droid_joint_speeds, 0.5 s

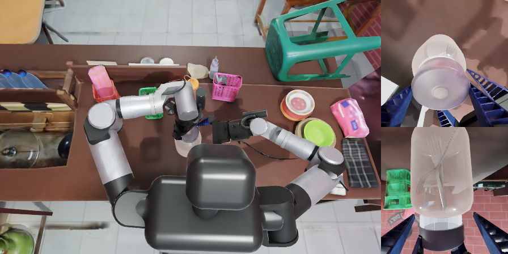R joints -52 -65 58 -109 -129 36 18, 321 14 164, 0 87 -50, -100 0 1, 102. L joints -102 51 -73 -104 103 87 -34, 330 54 201, 0 0 -100, 71 -70 0, 89. Camera -18 41 1144, 37 0 -93, 2 -100 1

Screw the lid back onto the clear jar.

[-0.01, 0.04, 0.03, 0.02, 0.03, -0.02, 0.00, 0.00, 0.02, -0.01, -0.02, -0.01, -0.03, -0.02, -0.01, 0.30]
